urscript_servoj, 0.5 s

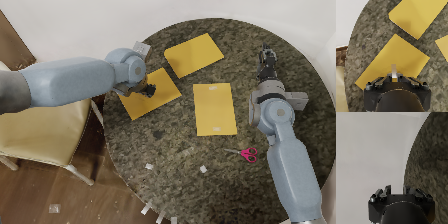R joints -36 68 9 82 115 18 27, 746 -254 119, 95 -3 -31, -31 1 -95, 33. L joints -38 -66 99 -76 -139 34 -28, 607 108 15, 26 -9 -96, -32 -95 1, 12. Camera 151 0 910, 41 3 -91, 8 -100 0
servoj([-0.6212, 1.1879, 0.1566, 1.4390, 2.0151, 0.3228, 0.4634]) # right
rq_move(174) # right
servoj([-0.6613, -1.1521, 1.7295, -1.3293, -2.4298, 0.5991, -0.4833]) # left
rq_move(225) # left

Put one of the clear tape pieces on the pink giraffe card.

rq_move(172) # right
servoj([-0.6826, -1.1481, 1.7325, -1.3378, -2.4331, 0.6135, -0.4824]) # left
rq_move(183) # left
